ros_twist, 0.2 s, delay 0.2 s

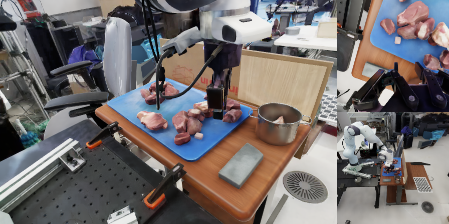R 508 -114 93, -1 1 -100, 90 43 -1, 41. Camera 169 -349 358, 52 66 -54, 73 -67 -11

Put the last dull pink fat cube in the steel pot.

twist: {linear: {x: -0.023, y: 0.019, z: -0.001}, angular: {x: 0.01, y: 0.00, z: -0.10}}
gripper: {position: 0.042}
